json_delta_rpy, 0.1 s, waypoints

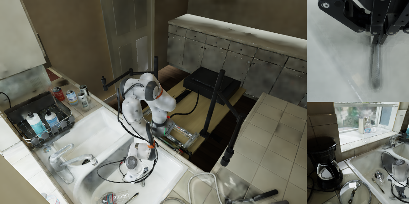R 337 131 -229, -28 -12 -95, 81 -57 -17, 7. Camera 741 616 1001, -56 -51 -66, -67 74 0

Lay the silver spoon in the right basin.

{"arm": {"position": {"x": -0.3, "y": -0.3, "z": 24.4}, "rotation": {"roll": -0.6, "pitch": -0.5, "yaw": 0.5}, "grip": 0.00}}
